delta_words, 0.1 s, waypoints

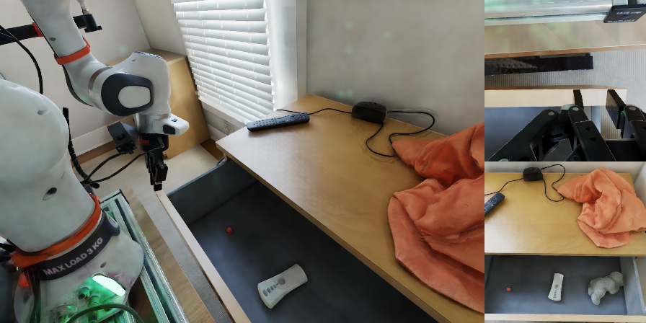R -324 434 499, -27 94 -22, -57 2 82, 31. Camera 432, -10 61 78, 99 16 0

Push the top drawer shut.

R left 22 down 3 near 10 ccw 1 tipleft 2 close 1
